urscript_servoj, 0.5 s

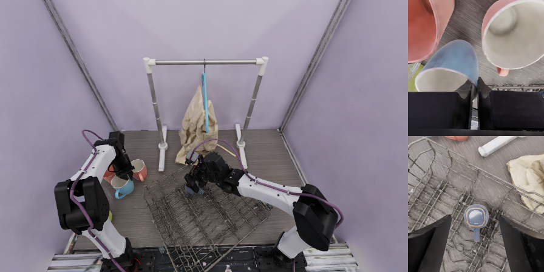R joints 46 92 61 -1 -12 -7, 295 47 160, 43 75 -51, 87 -50 0, 78. L joints 9 101 83 -62 -4 -21, 328 357 115, 15 10 -98, 51 -86 -1, 6. Camera -90 10 851, 68 -3 -73, -4 -100 0
servoj([0.7953, 1.6022, 1.0699, -0.0215, -0.2052, -0.1292]) # right
rq_move(30) # right
servoj([0.1499, 1.7673, 1.4418, -1.0798, -0.0647, -0.3612]) # left
rq_move(237) # left

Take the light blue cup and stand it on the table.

servoj([0.8037, 1.6482, 1.0626, -0.0898, -0.1677, -0.1694]) # right
servoj([0.1547, 1.7544, 1.3599, -1.0373, -0.0799, -0.3603]) # left
rq_move(255) # left
